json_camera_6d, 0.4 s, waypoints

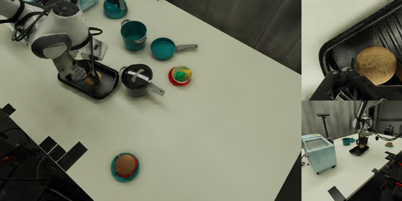R -236 -92 943, 0 48 88, -52 -75 41, 62. Camera 845, -1 -45 -89
{"arm": {"position": [-0.236, -0.092, 0.943], "rotation": [-0.855, 0.454, -0.252, -0.519, -0.752, 0.406], "gripper": 0.062}}

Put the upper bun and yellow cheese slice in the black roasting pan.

{"arm": {"position": [-0.228, -0.084, 0.976], "rotation": [-0.852, 0.468, -0.234, -0.523, -0.757, 0.391], "gripper": 0.021}}
